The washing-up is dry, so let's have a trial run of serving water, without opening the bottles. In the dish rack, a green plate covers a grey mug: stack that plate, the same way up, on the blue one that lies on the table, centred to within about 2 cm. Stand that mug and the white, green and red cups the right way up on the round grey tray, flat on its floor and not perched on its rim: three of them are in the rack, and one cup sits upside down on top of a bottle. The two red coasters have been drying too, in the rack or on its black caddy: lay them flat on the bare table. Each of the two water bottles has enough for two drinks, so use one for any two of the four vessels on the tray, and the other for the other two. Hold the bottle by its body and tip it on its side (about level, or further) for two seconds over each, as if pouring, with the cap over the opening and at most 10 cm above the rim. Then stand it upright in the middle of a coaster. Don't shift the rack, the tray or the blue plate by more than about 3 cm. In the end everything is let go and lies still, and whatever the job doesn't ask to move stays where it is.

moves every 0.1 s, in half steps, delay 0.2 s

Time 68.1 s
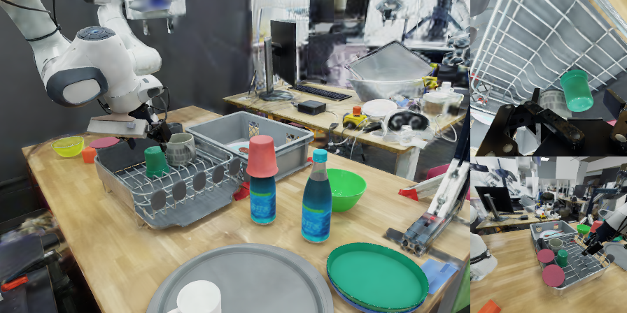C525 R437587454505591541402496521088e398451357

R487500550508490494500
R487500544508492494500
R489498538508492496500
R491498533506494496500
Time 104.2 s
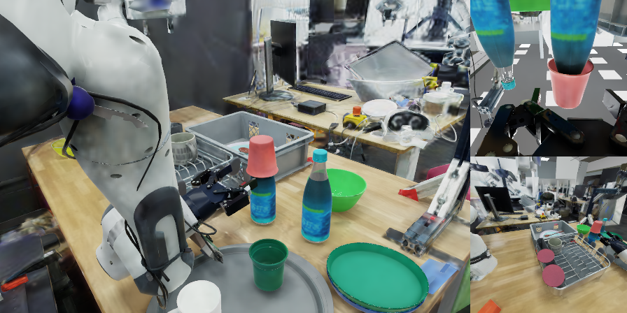C525 R503587415578479559439498579088e454497316

R498494499
R501494498
R501494496
R501496496
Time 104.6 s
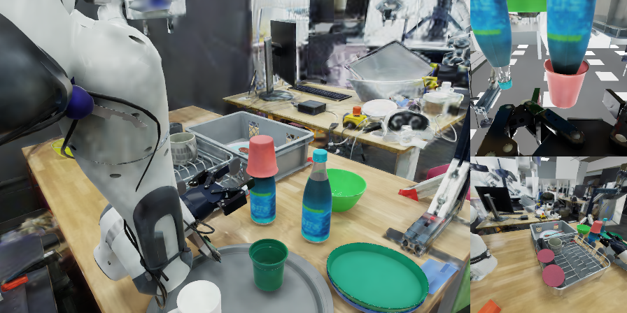C525 R502588416577479561438499578088e454497316

hold
hold
hold
R501504498
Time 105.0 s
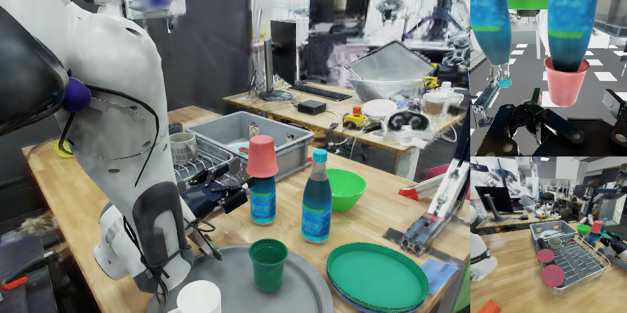C525 R502587415576479561438500578088e453495316

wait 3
R518498515
R535492529
R558492547e508528494
R575490564e512538496
R576494562
R571504552504506501500
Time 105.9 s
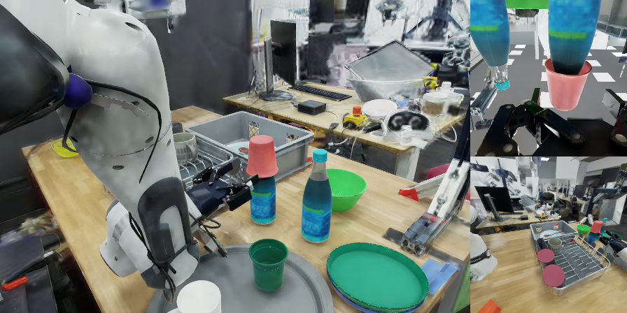C525 R505586418575480563436501577088e453496316

R555512538503508503500e517562487
R545518530503508503500e516562484
R531516521503508503500
R523514512504508501500
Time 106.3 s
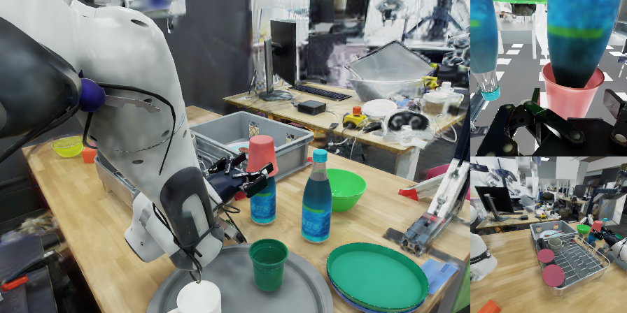C525 R514584425574480564435502576088e454498316

R516510508502506501460
R511508506502506501460e508546471
R508506507501504498460e507544468
R509504505501504498460
